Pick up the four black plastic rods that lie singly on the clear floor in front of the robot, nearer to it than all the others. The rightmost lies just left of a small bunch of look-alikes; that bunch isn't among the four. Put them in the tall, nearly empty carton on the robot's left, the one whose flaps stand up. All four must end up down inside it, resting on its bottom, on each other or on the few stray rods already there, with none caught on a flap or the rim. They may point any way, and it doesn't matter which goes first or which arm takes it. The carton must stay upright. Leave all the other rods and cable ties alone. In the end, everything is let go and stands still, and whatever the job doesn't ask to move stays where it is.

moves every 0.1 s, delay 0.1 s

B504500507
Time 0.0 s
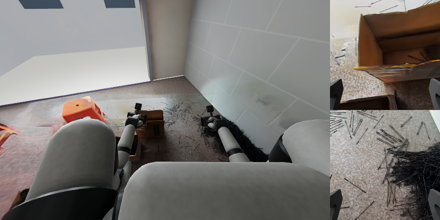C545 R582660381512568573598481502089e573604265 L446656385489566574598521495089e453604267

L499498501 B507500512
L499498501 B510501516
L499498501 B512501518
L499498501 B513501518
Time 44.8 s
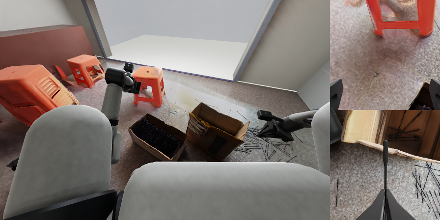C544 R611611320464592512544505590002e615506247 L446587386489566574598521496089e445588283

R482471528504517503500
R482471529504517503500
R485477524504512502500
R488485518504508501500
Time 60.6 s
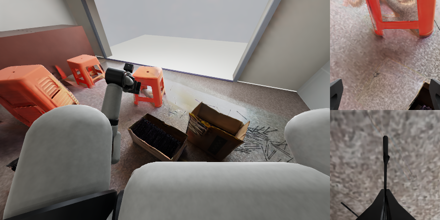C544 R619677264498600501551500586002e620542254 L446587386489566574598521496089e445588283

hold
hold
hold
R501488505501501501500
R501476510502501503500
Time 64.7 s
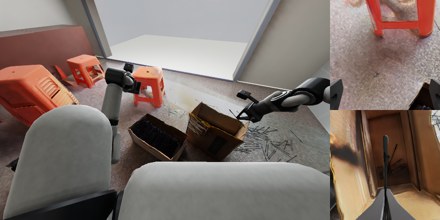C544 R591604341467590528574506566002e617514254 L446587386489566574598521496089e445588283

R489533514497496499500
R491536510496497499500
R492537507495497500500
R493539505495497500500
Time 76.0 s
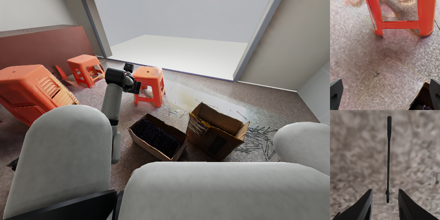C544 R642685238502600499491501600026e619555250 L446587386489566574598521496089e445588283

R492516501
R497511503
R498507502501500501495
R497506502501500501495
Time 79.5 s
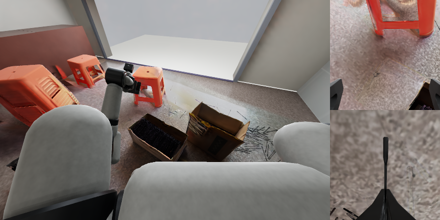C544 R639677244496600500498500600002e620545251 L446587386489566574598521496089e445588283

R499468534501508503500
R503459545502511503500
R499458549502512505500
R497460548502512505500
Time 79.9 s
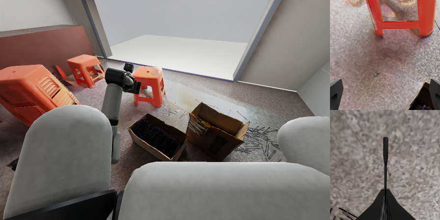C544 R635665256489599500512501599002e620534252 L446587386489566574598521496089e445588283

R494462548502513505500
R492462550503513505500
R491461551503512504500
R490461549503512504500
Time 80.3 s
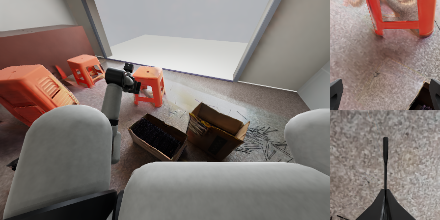C544 R630650273480598504530503595002e619521251 L446587386489566574598521496089e445588283

R488461548503512504500
R488461547503512504500
R486461547503511504500
R486461547503511504500
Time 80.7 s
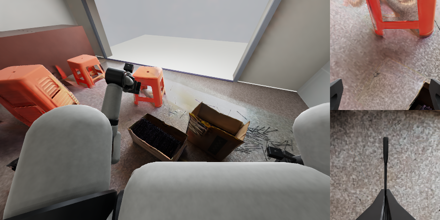C544 R623635292473596510547504588002e616511249 L446587386489566574598521496089e445588283

R483462546503511504500
R482462545503510504500
R481462544504510504500
R481461544504510503500
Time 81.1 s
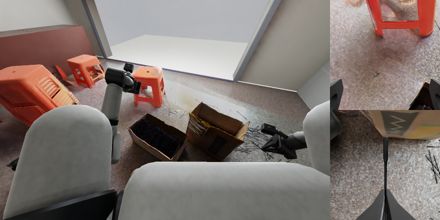C544 R615621309469593517560505580002e614506246 L446587386489566574598521496089e445588283

R479461544504509503500
R478462544504509504500
R478468538504508504500
R481473533504506502500
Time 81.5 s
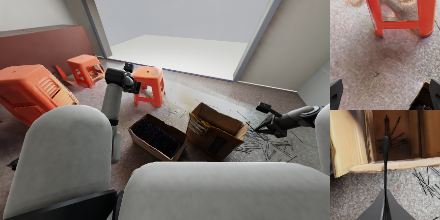C544 R607606325467591525571506570002e614504245 L446587386489566574598521496089e445588283

R488481524503504501500
R491485520503503501500
R497493510
R500496506
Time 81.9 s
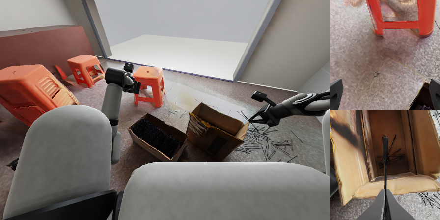C544 R602599333465589529574507566002e615505246 L446587386489566574598521496089e445588283

R502498504
R502498504
R502498504
R501499503
hold
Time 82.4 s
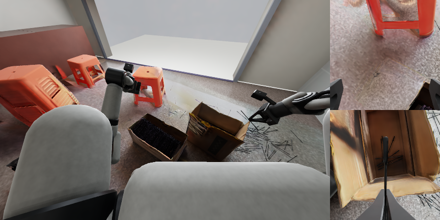C544 R602599334466589530575506566002e615505246 L446587386489566574598521496089e445588283

hold
hold
R492505508500499499500
R483510515
R475518519499497500500
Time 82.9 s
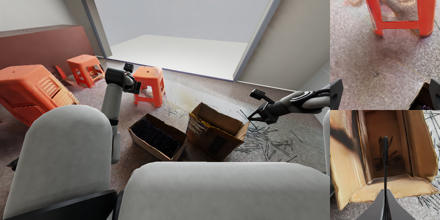C544 R601599336467589531575504566002e615507248 L446587386489566574598521496089e445588283

R475526517497497500500
R478527516498497500500
R485531513498497500500
R488534511497497500500
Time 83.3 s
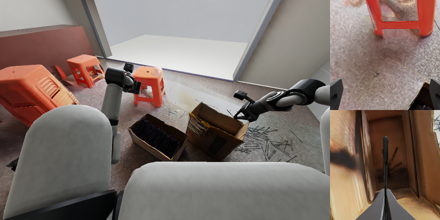C544 R590607344466590528572506569002e618518256 L446587386489566574598521496089e445588283

R489536509496498500500
R489537506496498500500
R492538504496497500500
R494538502495497500500
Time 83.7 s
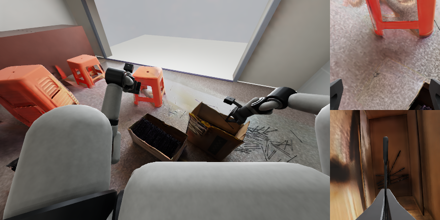C544 R586620348466591523569508572002e619530264 L446587386489566574598521496089e445588283

R494539500494497500500
R494540500493497499500
R495539498493498499500
R496539497493498498500
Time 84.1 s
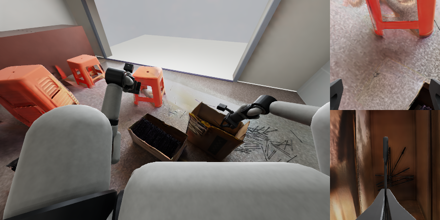C544 R585634349467593515567512573002e617541270 L446587386489566574598521496089e445588283

R497540496492497497500
R496539495492497497500
R495540493492497497500
R496542491492497497500
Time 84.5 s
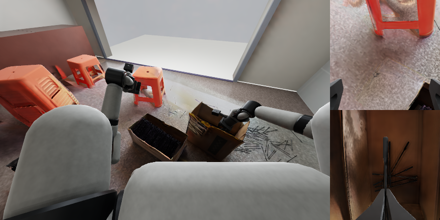C544 R584647350471596507565514574002e612552276 L446587386489566574598521496089e445588283

R497541491492498497500
R496540492493498498500
R496541493494498498500
R497540492494498498500
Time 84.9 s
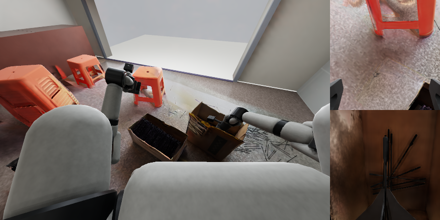C544 R585662348476597498565517574002e606561281 L446587386489566574598521496089e445588283

R496540493496498499500
R496540495497498500500
R496533494
R496524495
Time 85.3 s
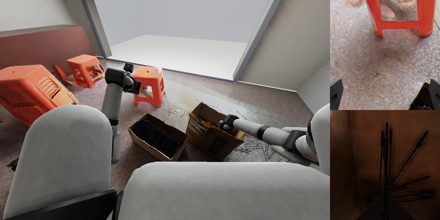C544 R584677347479598493564519575002e598569285 L446587386489566574598521496089e445588283

R497515498
R499511498
R501507497499500500514
R501504496499500500514
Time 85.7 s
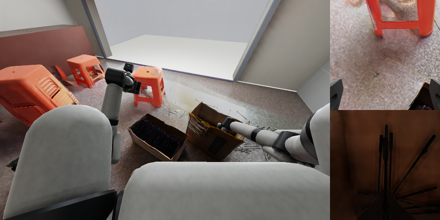C544 R583682347479597493563519575004e595573286 L446587386489566574598521496089e445588283

R501504496499500500510
R501503496
R501503496
R501503496
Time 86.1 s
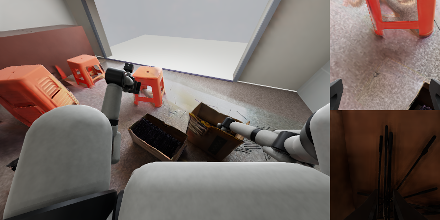C544 R583682347478597493563519575015e595573286 L446587386489566574598521496089e445588283

R502503497
R501496498
R501489498
R501476500
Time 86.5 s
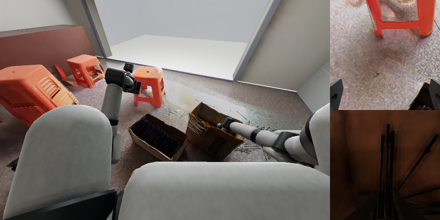C544 R583681346478597493563520575015e596572285 L446587386489566574598521496089e445588283

R503467501501500501500
R505453505504501502500
R508446505506502501500
R509444504507502502500
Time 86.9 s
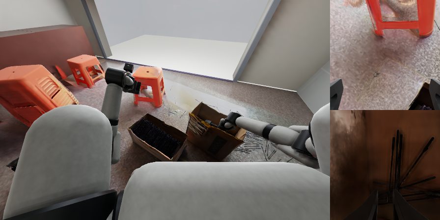C544 R581667347474596495563521575015e604564282 L446587386489566574598521496089e445588283

R508445503509503503500
R510445502510504504500
R511444502511505505500
R513443503511505503540
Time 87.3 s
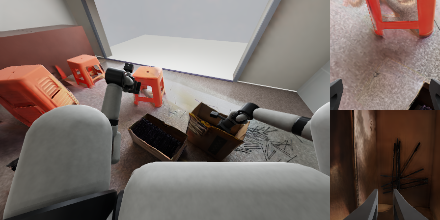C544 R582645347467594507565517574015e614549274 L446587386489566574598521496089e445588283

R513443501510505502540
R510443500507503501540
R510442500505502499521
R506441502503501499509
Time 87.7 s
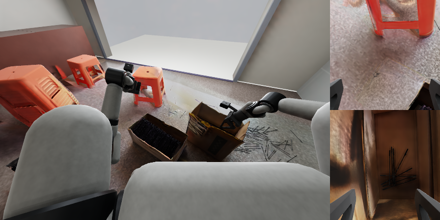C544 R585623347464591519568512572065e619533265 L446587386489566574598521496089e445588283

R504441502
R502449501
R501457501
R500470499
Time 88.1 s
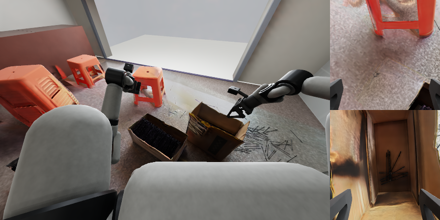C544 R586601348465591522569509572069e618521261 L446587386489566574598521496089e445588283

R500478499
R499489499
R499496499
R499499498
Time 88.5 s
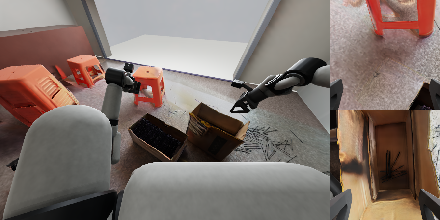C544 R586594348465591522569509572069e618517259 L446587386489566574598521496089e445588283

R499499498
hold
R498500499
hold
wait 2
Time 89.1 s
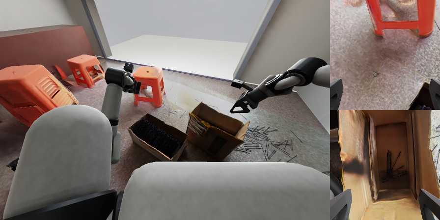C544 R586594348465591522569509572069e618517259 L446587386489566574598521496089e445588283

hold
hold
hold
hold
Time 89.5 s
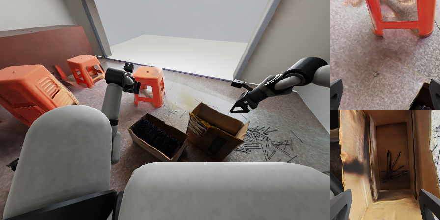C544 R586594348465591522569509572069e618517259 L446587386489566574598521496089e445588283

hold
hold
hold
hold
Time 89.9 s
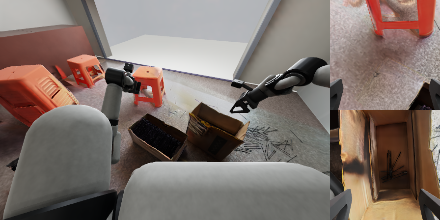C544 R586594348465591522569509572069e618517259 L446587386489566574598521496089e445588283

hold
hold
hold
hold
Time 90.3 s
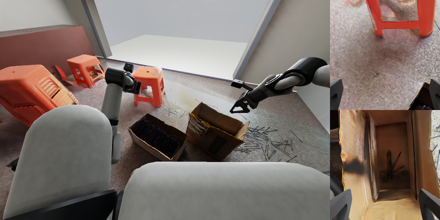C544 R586594348465591522569509572069e618517259 L446587386489566574598521496089e445588283

done
